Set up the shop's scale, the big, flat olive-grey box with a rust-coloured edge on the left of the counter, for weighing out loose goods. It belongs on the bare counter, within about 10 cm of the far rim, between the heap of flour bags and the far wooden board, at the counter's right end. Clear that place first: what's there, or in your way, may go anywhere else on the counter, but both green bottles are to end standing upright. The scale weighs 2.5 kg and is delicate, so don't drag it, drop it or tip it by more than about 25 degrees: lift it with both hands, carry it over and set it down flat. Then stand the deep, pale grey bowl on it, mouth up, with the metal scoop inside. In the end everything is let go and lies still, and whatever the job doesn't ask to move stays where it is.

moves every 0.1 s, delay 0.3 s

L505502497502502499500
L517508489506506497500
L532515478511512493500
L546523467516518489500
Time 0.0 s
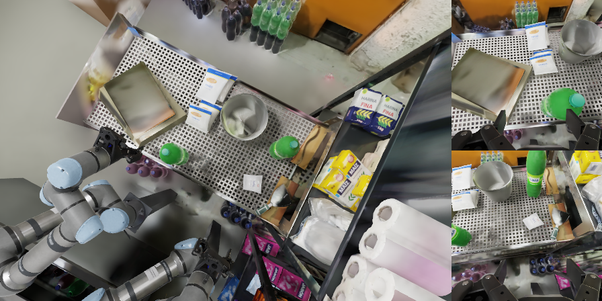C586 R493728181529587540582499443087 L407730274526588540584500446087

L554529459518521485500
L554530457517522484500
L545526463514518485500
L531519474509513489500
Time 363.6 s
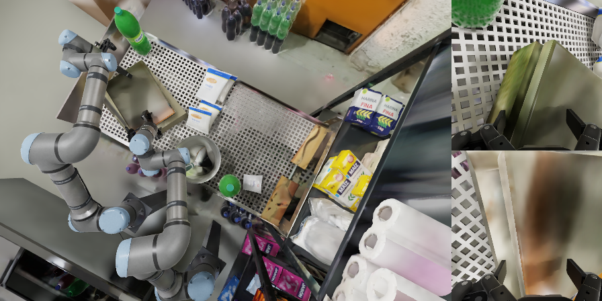C586 R404808312495585552459451577088 L366808371552584482569447452088

R494484503 L502493495
R494485504 L502494496
R494486504 L502495496
R495488504 L502497496
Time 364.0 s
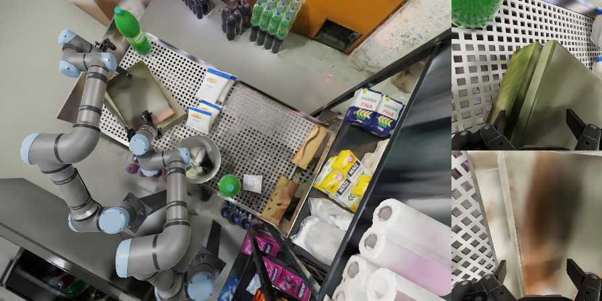C586 R403808311495586552459451577088 L366807371552584482569447452088

R495489504 L502497496
R495489505 L502498497
R495489505 L503498497
R495489505 L503498497
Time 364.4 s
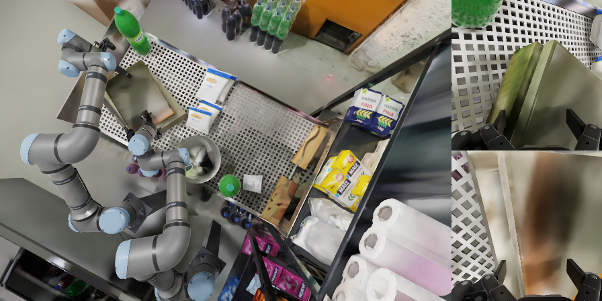C586 R403807311495585552459451577088 L366806371552584482569447452088

R495490505 L503499497
R495490505 L503499497
R496490505 L503499497
R496490504 L503499496
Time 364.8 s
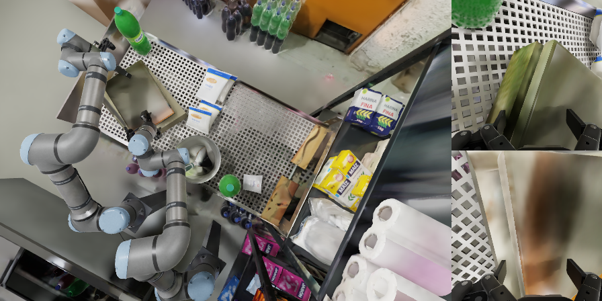C586 R403807311495585552459451577088 L366806371552584482569447451088

R496490504 L503499496
R496490504 L503500496
R496490504 L503499496
R496490505 L503498497
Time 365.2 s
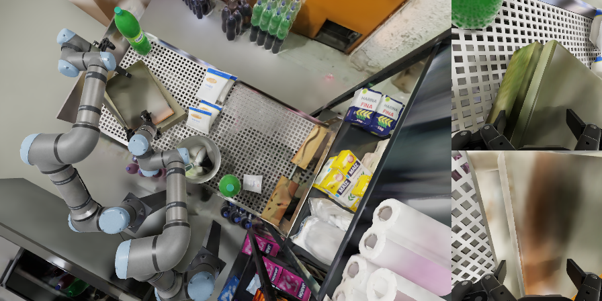C586 R403807311495585552459451577088 L366806371552584482569447451088

R496490505 L503498497
R496489505 L503497497
R496488505 L503497496
R496487505 L503496496
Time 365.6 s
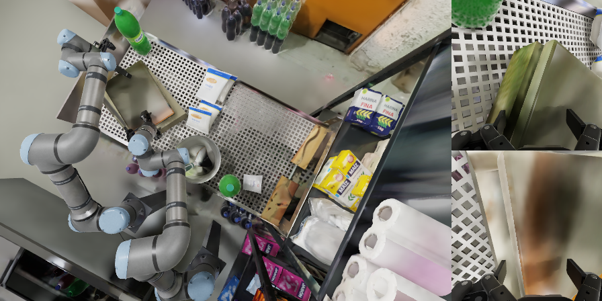C586 R403807311495585552459451577088 L366806370552584482569447452088

R496486505 L503495496
R496486505 L503495496
R496487505 L503495496
R496489505 L503497496
R500500500500500500500 L500500500
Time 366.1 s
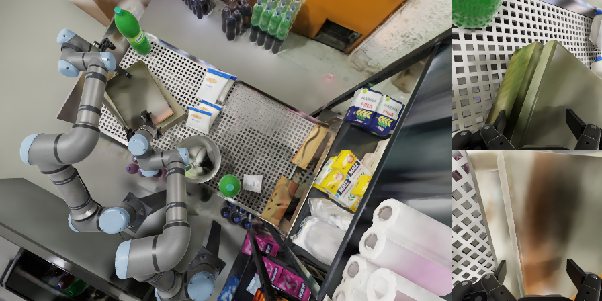C586 R403806311495585552459451577088 L366806371552584482569447452088

R500500500 L500500500
L498501501
L498502501
L498502501
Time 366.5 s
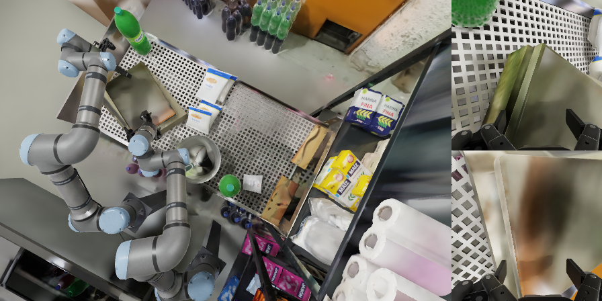C586 R403806311495585552459451577087 L367805370552583481569446452087

L498502501
R501500499 L498502501
R501500498 L498501501
R502500497
R502500497
R501499498
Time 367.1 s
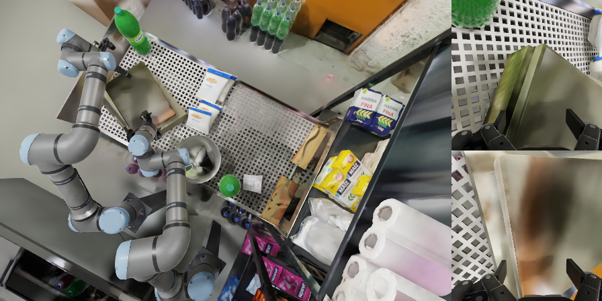C586 R403806311495585552459451577087 L366805370552583481569446452087

R501498499
R501498500
R501498500
hold
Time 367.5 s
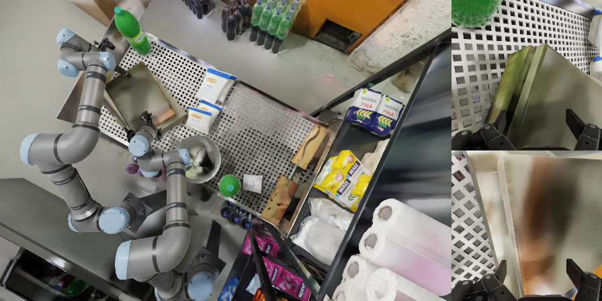C586 R403807310495585552459451577087 L366805370552583481569446452087

hold
hold
hold
hold
R499502500 L500502500
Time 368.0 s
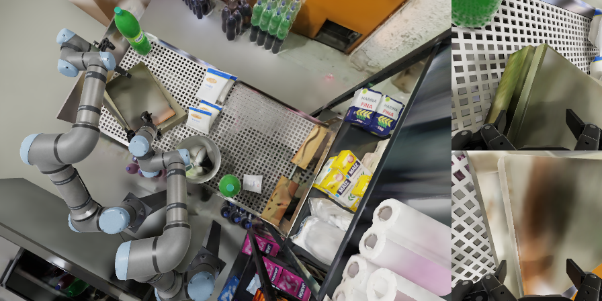C586 R404806310495585552459451576087 L366806370552583481569446452087

R500504500 L500504500500500499500
R500505500 L499505500
R500506499 L499506501499500498500
R500508499 L499506501
R500509499 L499506501498500498500
R500509499 L499505501
R500508499500500500500 L499505500499500498500
R500508499 L499505500
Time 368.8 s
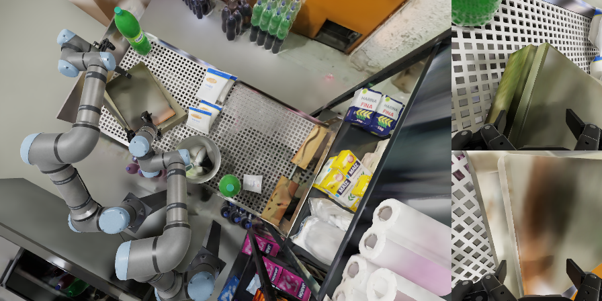C586 R404807310494585552459450576087 L366807370553583481568445452087

R500508499 L499505500499501498500
R500508499 L499505500
R500507499501500501500 L499505500
R500506499 L499504501499500498500
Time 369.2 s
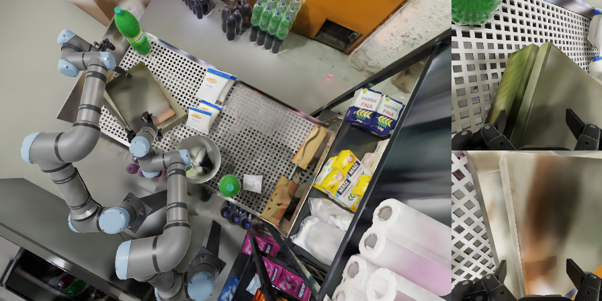C586 R404808310494585553459450576087 L366808370554582480568444453087

R500505500 L499504501
R500505500 L499504501
R500504500 L499505501499500498500
R500504500 L499504500
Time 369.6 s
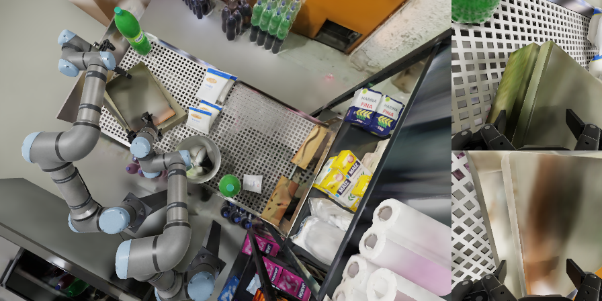C586 R404809310494585553459450576087 L366808370555581479567443452087

R500502500 L499504500
R500501500 L499502500
L499502500
hold
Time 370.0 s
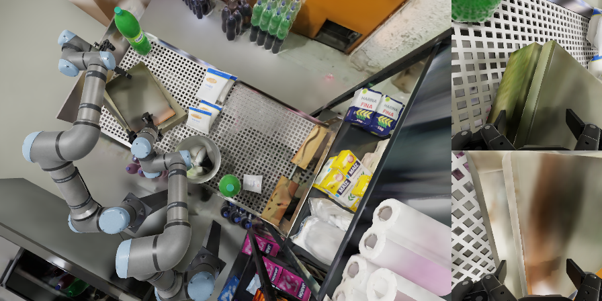C586 R404810310494584553459449576087 L365809370556580479566442453087

hold
hold
hold
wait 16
R500500500 L501500499
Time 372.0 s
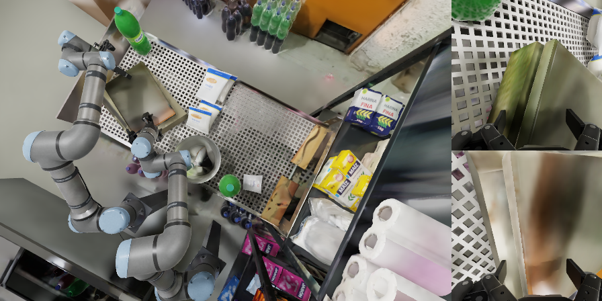C586 R404810310494584553459449576087 L365810370556580478566441453087

R499500501
hold
L501499499
R499500501 L502498499
R498501501 L501499499
R498501501 L501499499
R499501501
R499501501 L501500499
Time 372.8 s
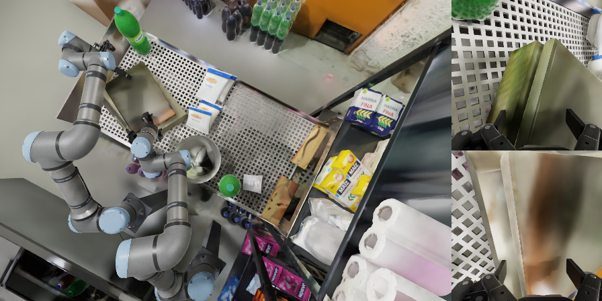C586 R404809310494584553459449576087 L365810370556580478566441453087

R499501502
R499501501
R499501501
hold
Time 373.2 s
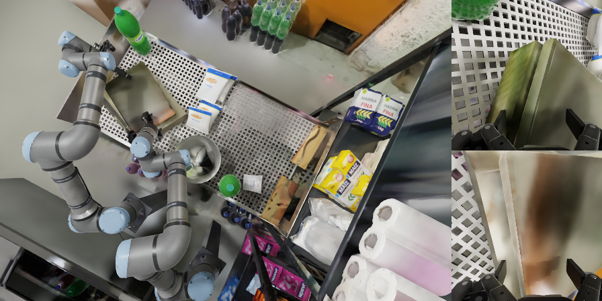C586 R403809310494584553459449576088 L365810370556580478566441453087

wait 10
R499502501
R499503500
R499503500
R499504500
R500505500
R500500500
hold
hold
hold
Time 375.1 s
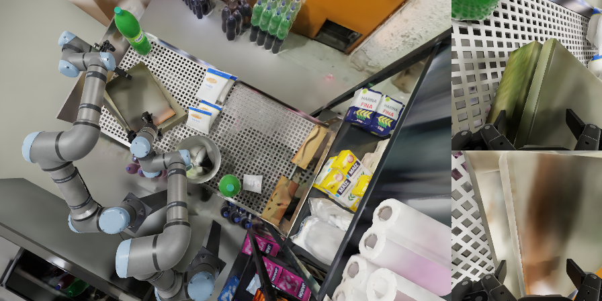C586 R403809310494584553459449576087 L365810370556580479566441453087

hold
hold
R501500499
R501499498
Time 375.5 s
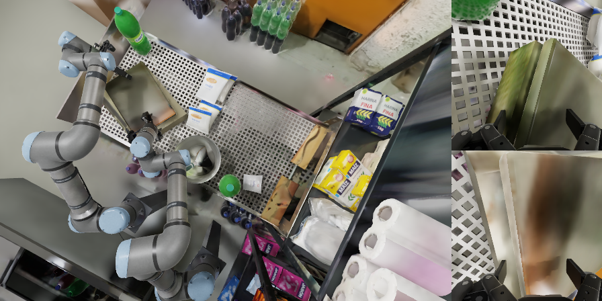C586 R403809310494584553459449576087 L365810370556580479566441453087

R502499498
R502499497
R503499496
R503498496
R503497496
R503497496
R503498496
R502498497
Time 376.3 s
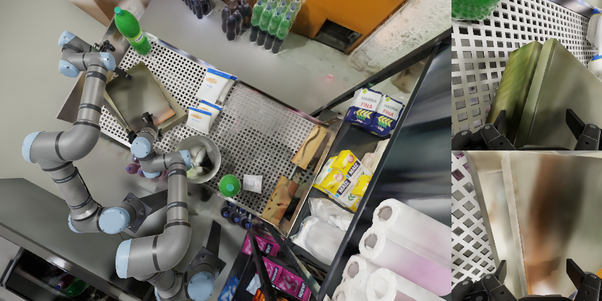C586 R404809310494584553459449576087 L365810370556580479566441453087

R502498497
R501498498
R501498498
hold
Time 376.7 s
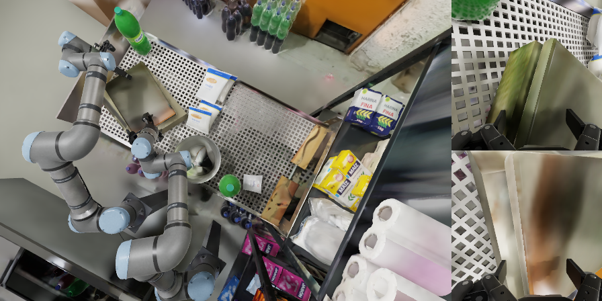C586 R404809309494584553459449576087 L365810370556580479566441453087

hold
hold
hold
hold
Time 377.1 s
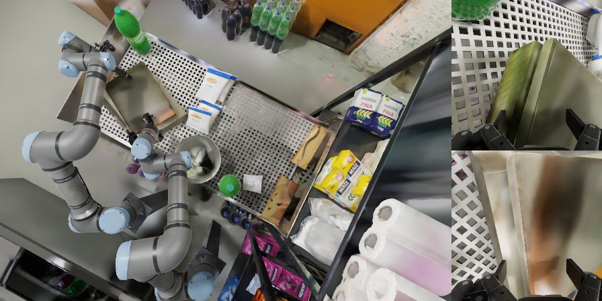C586 R404809309494584553459449576087 L365810370556580479566441453087

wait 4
R501500499503500504500 L501500500499500499500
R503499497505499508500 L500499501
R503500495505499509500 L500499501498500498500
R504498494506499511500 L499500502
R504498494506499511500 L499502502
R504498494506499511500 L498502501
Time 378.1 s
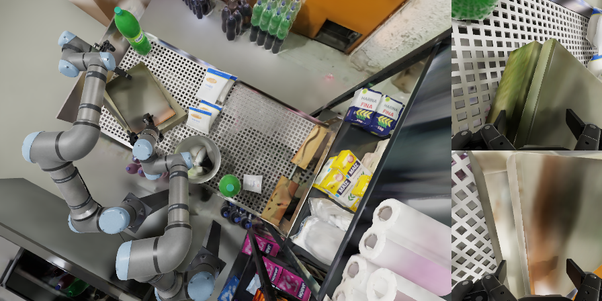C586 R405809308491583555460447575087 L366810370556580478566441453087

R503498495506499510500 L498502501
R502500496504499507500 L498502501
R501502497503499504500 L499502500
R501503498 L499502500
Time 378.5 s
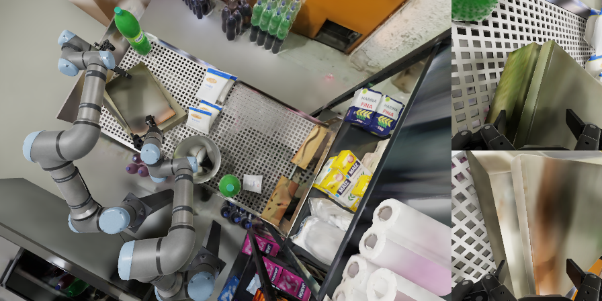C586 R406808307484579559465440571087 L366809370557579477565440454087

R500504499
R500505500
R500506500
R500507500
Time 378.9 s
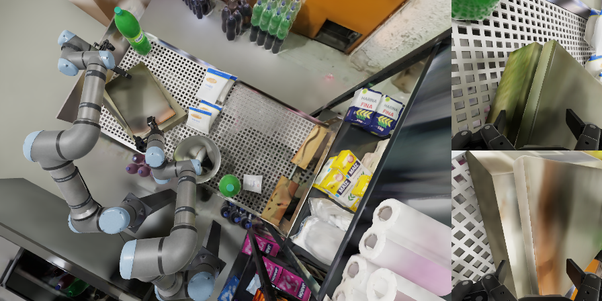C586 R406808306480577561467436569087 L365810370558579477565439454087

R500507500
R499507500
R499506499
R499506499
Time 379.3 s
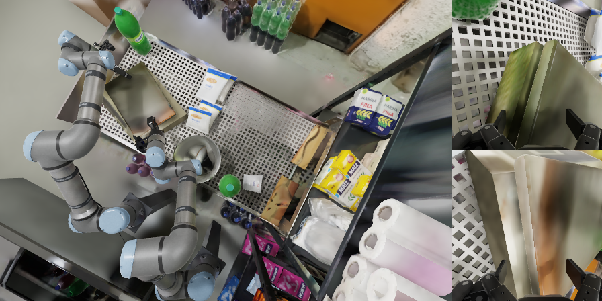C586 R406809307479576561467436569087 L365810370558579477565439454087

R499506499
R499507499
R499507500
R499507500
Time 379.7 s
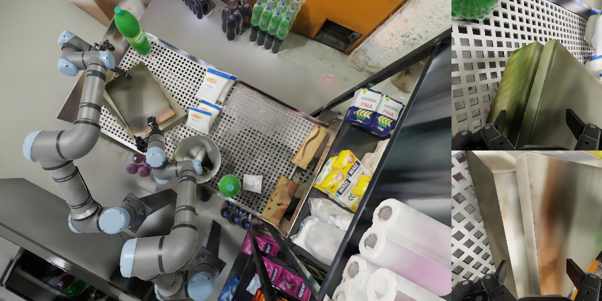C586 R406810307479576561467436569087 L365810370558579477565439454087

R499506500
R499505500
R499504500
R499503500
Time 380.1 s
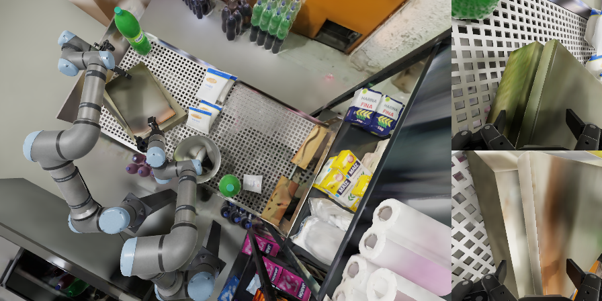C586 R406811307479576561467436569087 L365810370558579477565439454087

R500502500
hold
hold
hold
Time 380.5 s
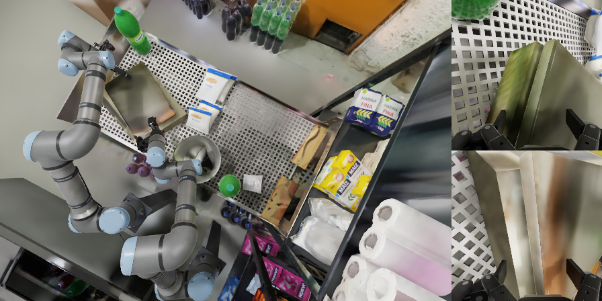C586 R406812307479576561467436569087 L365810370558579477565439454087

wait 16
R499499500
R498499501
R498499502
R498499502
R499499502
hold
hold
hold
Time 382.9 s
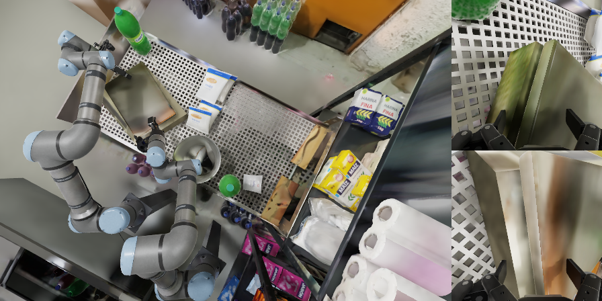C586 R406812307479577561467436569087 L365810370558579477565439454087

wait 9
R499500500
R499500500
R499500500
R500500500
R500500501
R500499501
hold
hold
hold
hold
hold
R500500501
R499500501
hold
hold
hold
hold
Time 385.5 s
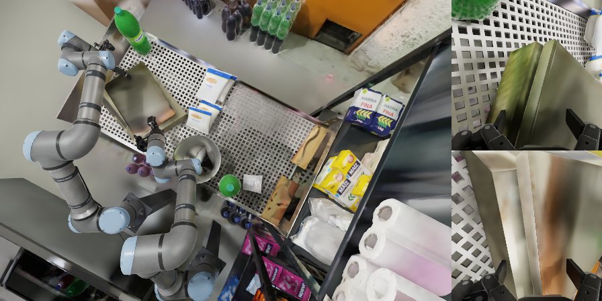C586 R405811308479576561467436569087 L365810370558579477565439454087

hold
hold
R500500501
hold
hold
hold
hold
R500500500
R499500501
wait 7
R500500500
hold
hold
hold
hold
R500499501
R499499501
hold
hold
hold
hold
hold
R500499501497501497500
R500498501495501493500
R499497501493502490500
R499495501492502488500
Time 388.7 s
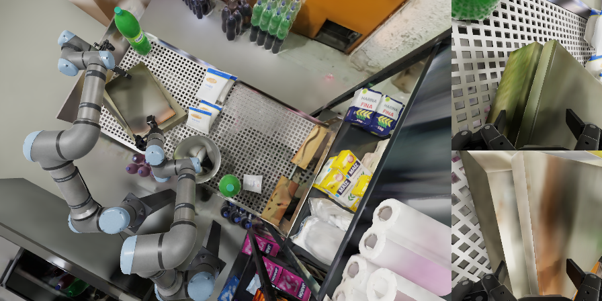C586 R405811308479577561467436569087 L365810370558579477565439454087

R499495502494501490500
R499494502496500493500
R498495503498500496500
R498496503
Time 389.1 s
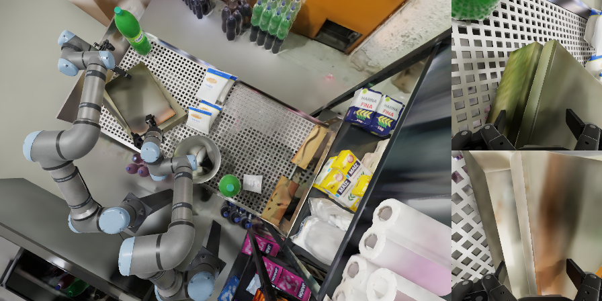C586 R405812309485580558464441573087 L365810370558579477565439454087

R498497502
R499498501
hold
hold
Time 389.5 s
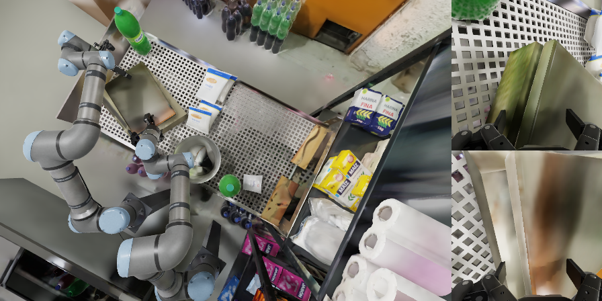C586 R404810309490583555461446575087 L365810370558579477565439454087

hold
R500500501
hold
R499500502
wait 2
R499500501 L500500499
L501500499
R499500501
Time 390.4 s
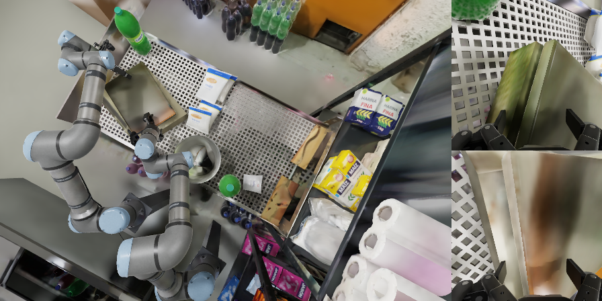C586 R404810310490583555461446575087 L365810370558579477565439454087

R499500501
R498499501 L501499499
R498499501 L501498499
R498499501 L501498499
L501498499
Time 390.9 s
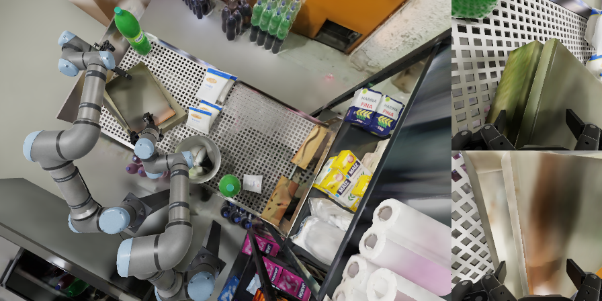C586 R404810310490583555461446575088 L365810370558579477565439454087

L501498500
L501498500
L501498500
L501498500
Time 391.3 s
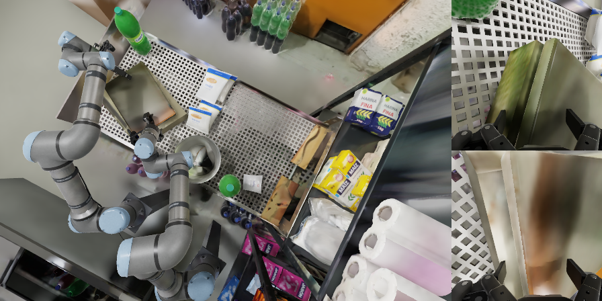C586 R404810310490583554461446575088 L365810370557579478565440454087

L501498500
L501498500
L502498500
L502498500
L502498500
L502498500
R499499501 L502498499
R498498501 L502498499
R498498501 L502499499
R498498502 L502499499
R498497502 L502499499
R498497502 L502499499
R497497502 L503499499
R497496502 L503499499
R497496502 L503499499
R497496502 L503499499
R497496502 L503499499
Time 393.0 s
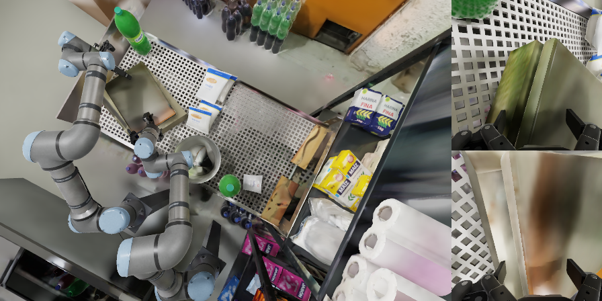C586 R404810310490584554461447575088 L365810370557579478565440454088

R497496502 L503499499
R497496502 L503499499
R497496502 L503499499
R497496502 L503499499
R497496502 L503499499
R497496502 L503499499
R497496502 L503499499
R497496502 L503499499
R497496502 L503499499
R497496502 L503499499
R497496502 L503499498
R497495502 L503499498
R497495502 L503499498
R497495503 L503499498
R497494503 L503499498
R497494503 L503498498
R496493503 L504498498
R496493503 L504498498
R496493503 L504498498
R496493503 L504498498
R496493503 L504498498
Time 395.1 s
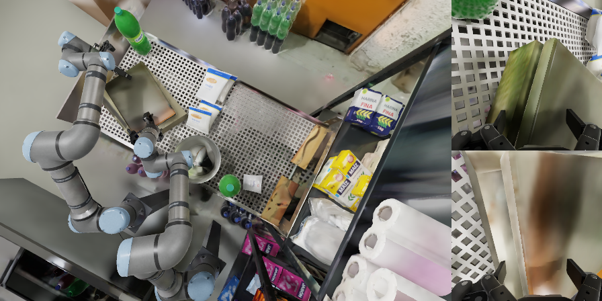C586 R404810310491584554461447576088 L365810370557579478565440454088

R496493503 L504498498
R496493503 L504498498
R496493503 L504498498
R496493503 L504498498
R496493503 L504498498
R496493503 L504498498
R496493503 L504498498
R496493503 L504498498
R496493503 L504498498
R496493503 L504498498
R496493503 L504498498
R496492503 L504497498
R496492504 L504497498
R496491504 L504497498
R496491504 L504496498
R496490504 L504496498
R496490504 L504496498
R496490504 L504495498
R496489504 L504495498
R496489504 L504495498
R496489504 L504495498
R496489504 L504496498
R496489504 L504496498
R496489503 L504496498
R496489503 L504496498
R496489503 L504497498
R496489503 L504497498
R496489504 L504497498
R497489504 L504497498
R497489504 L504497498
R497489504 L504497498
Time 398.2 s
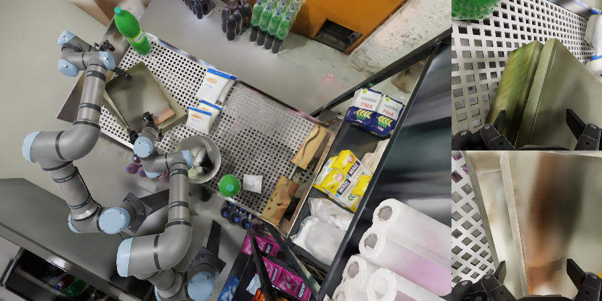C586 R404810310491584553461448576088 L365810370557579478565440454088

R497489504 L504497498
R497489504 L504497498
R497489504 L504497498
R497489504 L504497498
R497488504 L504496498
R497488503 L504496498
R497488503 L504496498
R497487503 L504495498
R497488503 L504496497
R497488503 L504495497
R497488503 L504495498
R497488503 L504495498
R497489503 L504496498
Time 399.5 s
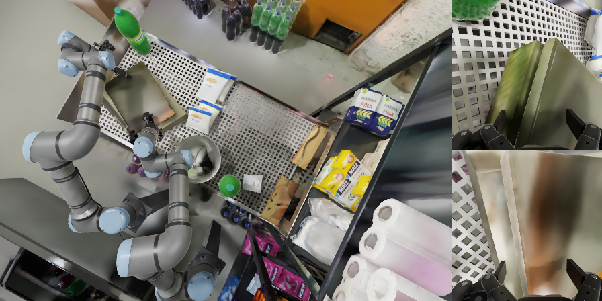C586 R404809310491584553461448576088 L365809370557579478565440454088

R497489504 L504496498
R497489504 L504496498
R497489504 L504496498
R497489504 L504497498
R497489504 L504497498
R497489504 L504497498
R497489504 L504497498
R497489504 L504497498
R497489504 L504497498
R497489504 L504497498
R497489504 L504497498
R497489504 L504497498
R497489504 L504497498
R497489504 L504497498
R497489504 L504497498
R497489504 L504497498
R497489504 L504497498
R497490504 L504498498
R497490504 L504498498
R497490504 L504498498
R497490504 L504498498
R497490504 L504498498
R497490504 L504497498
R497490504 L504498498
R497490504 L504498498
R497490504 L504498498
R497490503 L504498498
R497490503 L504498498
R497490503 L504498498
R497490504 L504498498
R497490503 L504498498
R497490503 L504498498
R497489504 L504498497
R496489504 L504497497
R496489504 L504497497
R496488504 L504496497
R496487504 L504495497
R496486504 L504493497
R496484504 L504492498
R496483504 L504491498
R496482504 L504490498
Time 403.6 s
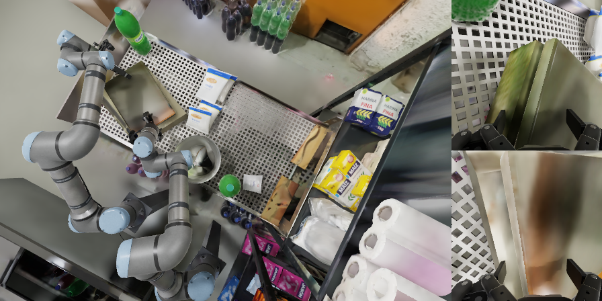C586 R404809310491584553461448576088 L365808370557579478565440453088

R496483504 L504490498
R496483504 L504490498
R496483504 L504490498
R496484504 L504492498
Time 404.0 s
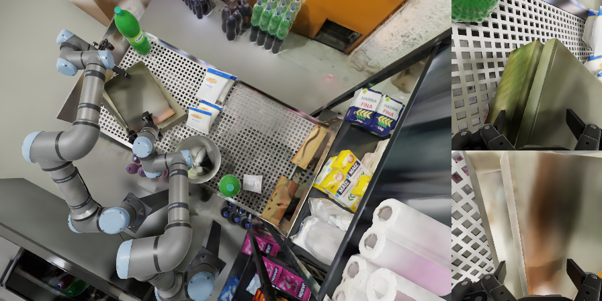C586 R404808310491584553461448576088 L365808370557579478565440454088

R496485504 L504493498
R496487504 L504494498
R496488504 L504495498
R497488504 L504496497
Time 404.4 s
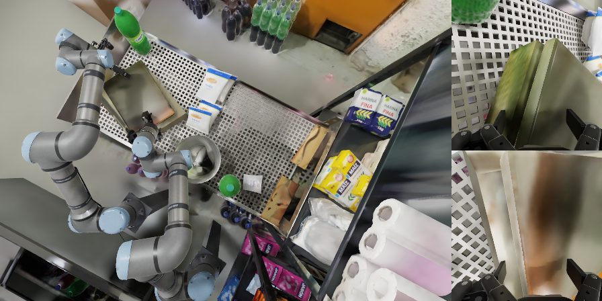C586 R403806310491584553461448576088 L365806370557579478565440454088

R497488504 L504496497
R497489503 L504497497
R496489503 L504497497
R496489503 L504497497
R496489503 L504497497
R496489504 L504497497
R496490504 L504497497
R496490504 L504497498
R496490504 L504497498
